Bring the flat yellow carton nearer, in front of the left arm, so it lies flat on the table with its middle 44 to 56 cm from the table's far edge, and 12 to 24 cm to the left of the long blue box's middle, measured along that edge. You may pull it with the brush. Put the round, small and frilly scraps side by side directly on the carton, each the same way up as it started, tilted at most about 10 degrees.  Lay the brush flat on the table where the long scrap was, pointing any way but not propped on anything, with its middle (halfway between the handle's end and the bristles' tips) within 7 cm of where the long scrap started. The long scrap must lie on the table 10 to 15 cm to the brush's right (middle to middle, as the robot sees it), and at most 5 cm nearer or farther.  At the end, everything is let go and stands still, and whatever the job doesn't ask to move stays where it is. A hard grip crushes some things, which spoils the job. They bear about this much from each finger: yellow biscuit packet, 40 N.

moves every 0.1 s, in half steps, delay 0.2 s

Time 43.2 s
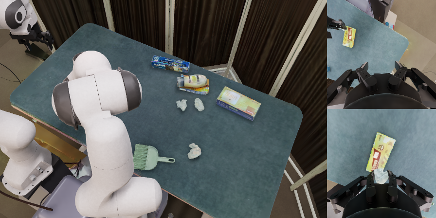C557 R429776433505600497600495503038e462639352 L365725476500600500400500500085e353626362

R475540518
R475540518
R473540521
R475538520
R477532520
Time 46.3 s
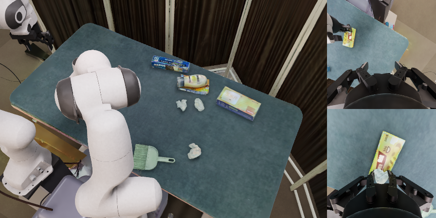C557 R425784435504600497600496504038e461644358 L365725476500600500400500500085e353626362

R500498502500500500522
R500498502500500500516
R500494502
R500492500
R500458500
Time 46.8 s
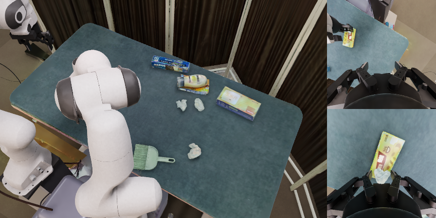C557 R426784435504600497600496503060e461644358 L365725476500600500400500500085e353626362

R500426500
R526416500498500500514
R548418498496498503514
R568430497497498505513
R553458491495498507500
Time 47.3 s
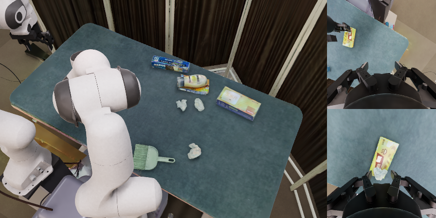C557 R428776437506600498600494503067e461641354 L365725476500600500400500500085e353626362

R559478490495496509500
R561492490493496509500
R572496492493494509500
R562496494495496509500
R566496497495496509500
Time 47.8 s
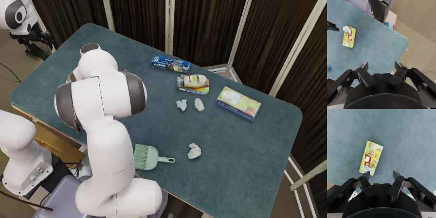C557 R441768438507600499600493503073e466636348 L365725476500600500400500500085e353626362

R571494498497496509500
R577496499498496511500
R565496499498496511500
R567498501500496510500
R569500503500496510500
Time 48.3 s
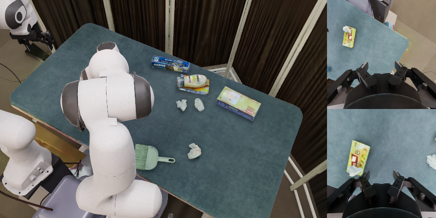C557 R457768438506600498600494504073e470635346 L365725476500600500400500500085e353626362

R576500504500494510500
R561500504502494510500
R566500507502496510500
R568502509502496510500
R577502510502496510500
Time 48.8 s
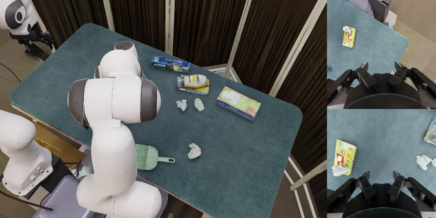C557 R472767439506600497600494504073e474635346 L365725476500600500400500500085e353626362

R562502510502496510500
R565502516502496510500
R568502519504494510500
R577502522504494510500
R562504522502496510500
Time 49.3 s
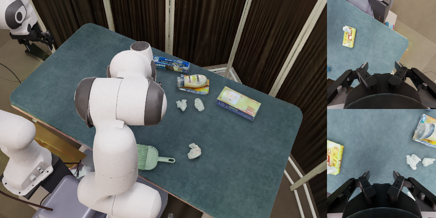C557 R487767438506600497600495505073e478635345 L365725476500600500400500500085e353626362

R567510523502496510500
R571514525502496512500
R578520528502494512500
R565522528500496512500
R570528529500496510500
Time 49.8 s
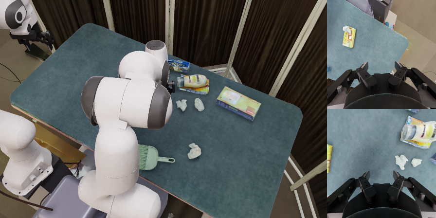C557 R502765439505600499600495506073e481636345 L365725476500600500400500500085e353626362

R572534529500496510500
R572536529500494510500
R565534528500494512500
R553542526500496512500
R539544526502496512500
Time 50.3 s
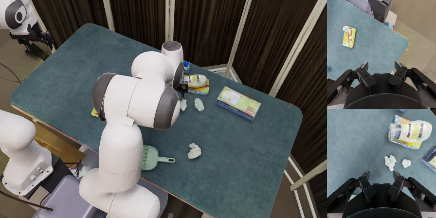C557 R517767440505600499600495507073e486638348 L365725476500600500400500500085e353626362

R526546524502496510500
R518544525502496510500
R514540526502496510500
R514536524504496510500
R514534524504496510500
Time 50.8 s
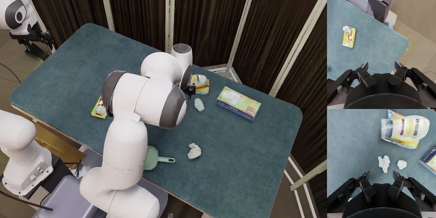C557 R524772441504600498600496507073e490641351 L365725476500600500400500500085e353626362

R516532522503496508500
R516532522503496508500
R512530522503496508500
R508526523503496508500
R506522521505496507500
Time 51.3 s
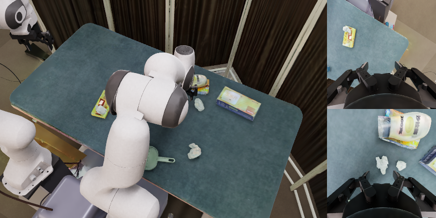C557 R527775441503600497600497507073e492643353 L365725476500600500400500500085e353626362

R504520522505496507500
R503518520503496508500
R503518518503496508500
R503518516503496508500
R500514514503496506500
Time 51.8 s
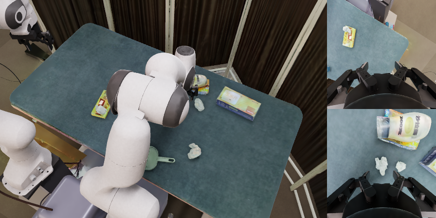C557 R528776442503600498600497507073e493644354 L365725476500600500400500500085e353626362

R498508511
R495502505
R492496503
R494494499
R495494497
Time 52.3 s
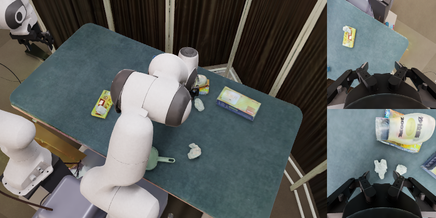C557 R528779444500600499600500509073e494646356 L365725476500600500400500500085e353626362

R499494494
R501494494
R501494494
R499494494
R497494494
R497496494
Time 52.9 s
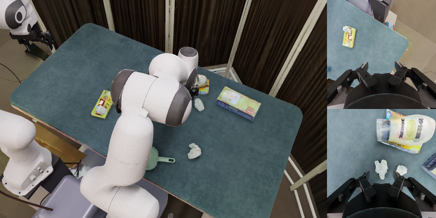C557 R528779445500600500600500509073e495646356 L365725476500600500400500500085e353626362

R497496494
R497498494
R497500494
R497500494
R497500496
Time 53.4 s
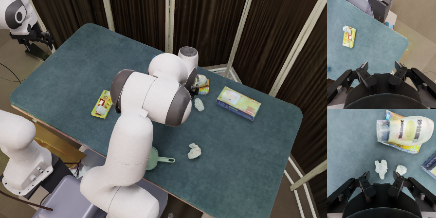C557 R528778445500600500600500509073e494646356 L365725476500600500400500500085e353626362

hold
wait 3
R500518500500498500500
R502534498500496500500
R502534498
R502544502
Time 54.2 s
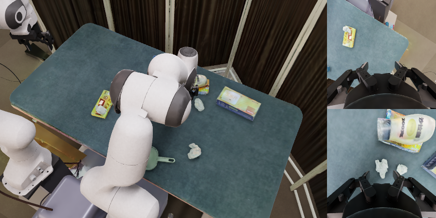C557 R527778444500600499600500509073e494646356 L365725476500600500400500500085e353626362

R505548507500496500500
R508550509
R510548513
R510544514
R512540514
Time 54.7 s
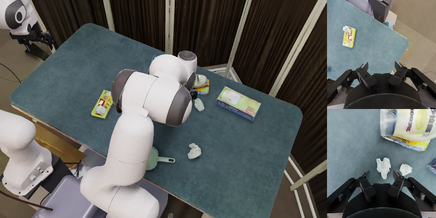C557 R526783442499600498599501511073e495647357 L365725476500600500400500500085e353626362

R513538516
R515538516
R515534516
R515530518
R517524517
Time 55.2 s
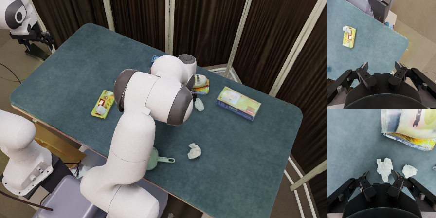C557 R526787441498600498599502511073e496649359 L365725476500600500400500500085e353626362

R517520517
R517518517
R517518517
R517518515
R514516510
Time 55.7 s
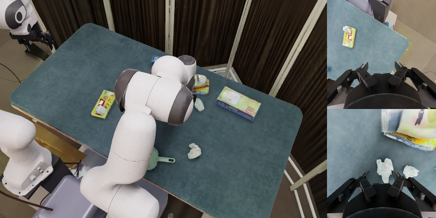C557 R526788442498600499599502511073e496650359 L365725476500600500400500500085e353626362

R511510504
R506504501
R502496500
R500492498
R497492496
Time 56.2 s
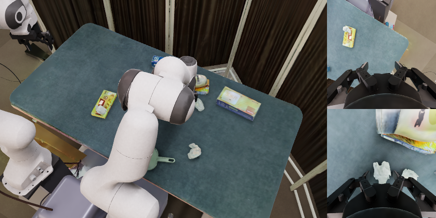C557 R528791444499600499599501512073e498653362 L365725476500600500400500500085e353626362

R497494496
R497494494
R497494494
R497494494
R497494494
R497494494
R497496494
R495496493
R495498493
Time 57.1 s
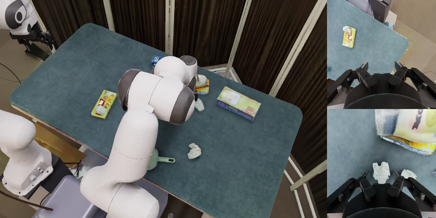C557 R528791444500600499599500512073e498652361 L365725476500600500400500500085e353626362

R497500494
hold
hold
hold
hold
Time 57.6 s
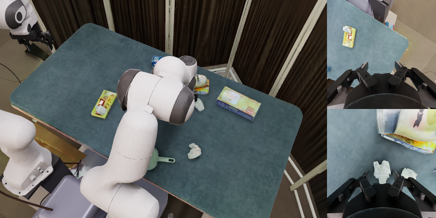C557 R528790443500600499599501512073e497652361 L365725476500600500400500500085e353626362

R500500502500500500460
R500500502500498500460
R500500502500498500460
R500500502500498500460
R498500502500500500460
R498500502500500500463
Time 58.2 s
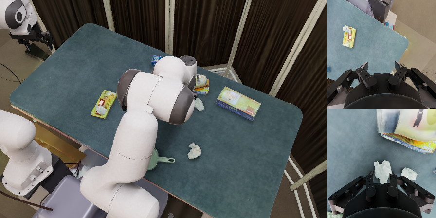C557 R528790443500600499599500512040e497652361 L365725476500600500400500500085e353626362

R498502502500500500463
R498502502500500500463
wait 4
R496470503500508500490
R492438503500516500490
R464416506500530500490
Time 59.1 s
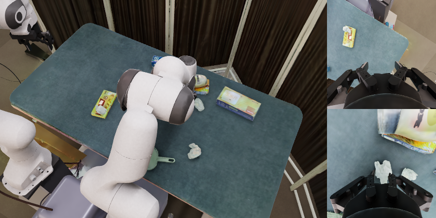C557 R527790443500600499599500512037e497651361 L365725476500600500400500500085e353626362

R435404509500540500490
R408420509500544500490
R393444505500544502490
R405470500501538504490
R410488497501540504490
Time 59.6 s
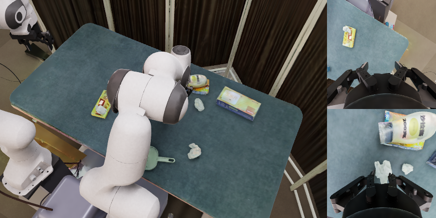C557 R520778447502600499600498492037e491646357 L365725476500600500400500500085e353626362

R415496498501542504490
R423498499501538506490
R419496503501538506490
R414496504503540506490
R422494505503538504490
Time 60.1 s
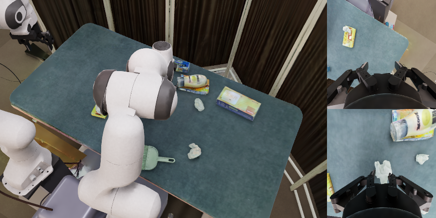C557 R502775449502600499595498469037e484643356 L365725476500600500400500500085e353626362

R416494506503540504490
R414494506503540504490
R422494505503538506490
R418494505503538506490
R416496508503542506490
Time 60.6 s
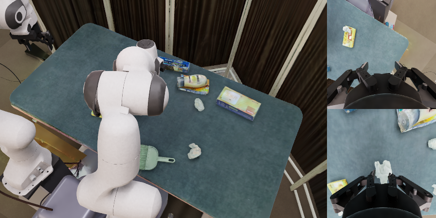C557 R486775451502600499585497448037e478643357 L365725476500600500400500500085e353626362

R422496509503538506490
R417496512503540506490
R414496516503540506490
R422496517501538506490
R418496520501540506490
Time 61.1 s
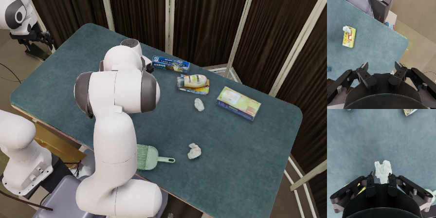C557 R470775452502600499571498430037e472643358 L365725476500600500400500500085e353626362

R414500522501542506490
R422502521499538504490
R416508522499538504490
R413512525499540506490
R419516526499538506490
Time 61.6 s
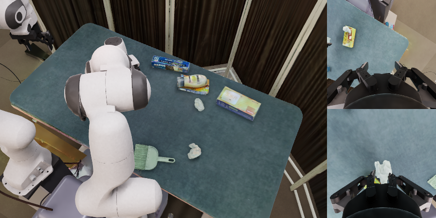C557 R454773453502600501553499415037e466643358 L365725476500600500400500500085e353626362

R419522526497538507490
R425524525497536505490
R431524524497534505490
R443524522497528505490
R459530519497520507490
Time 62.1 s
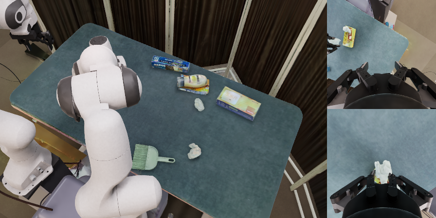C557 R439774456502600501533500405037e460646360 L365725476500600500400500500085e353626362

R472534517497514507490
R484536515497510507490
R488534516499508504490
R486532516499508506490
R485530517501506506490
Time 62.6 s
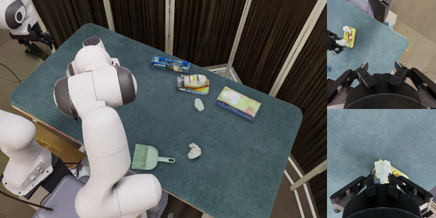C557 R433778456502600500524499403037e457649363 L365725476500600500400500500085e353626362

R483528517501506506490
R483528517501506506490
R485524517501506506490
R489520518501506506490
R491516518503504506490
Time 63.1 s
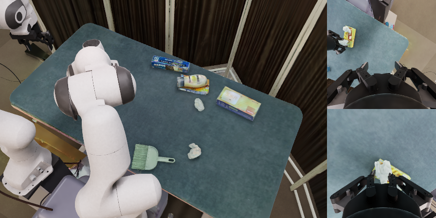C557 R432781456503600499522498403037e456651365 L365725476500600500400500500085e353626362

R493512517503504506490
R492510515503504506490
R492510515501504506490
R492510513
R496510511
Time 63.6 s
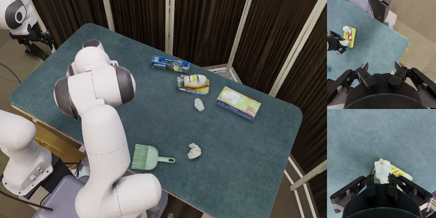C557 R431782457502600499521499402037e456652365 L365725476500600500400500500085e353626362

R497506507
R498504502
hold
R502496498
R502496498
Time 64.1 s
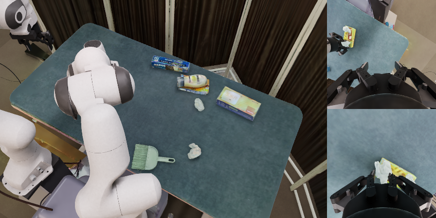C557 R430784459500600499519499402037e455653367 L365725476500600500400500500085e353626362

R502496498
R502496498
R501496496
R501496496
R501496496
R501496496
R501496496500500500540
R501496496500500500540
